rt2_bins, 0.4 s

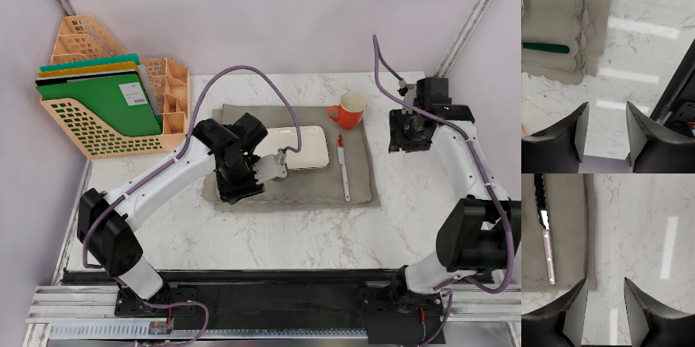R 359 -320 163, 49 1 -87, 2 -100 0, 39. L 228 107 167, 7 -18 -98, -98 -18 -4, 39. Camera -161 20 950, 49 2 -87, 0 -100 -2

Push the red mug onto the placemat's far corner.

0 128 128 128 128 128 128 140 128 128 128 128 128 128 139
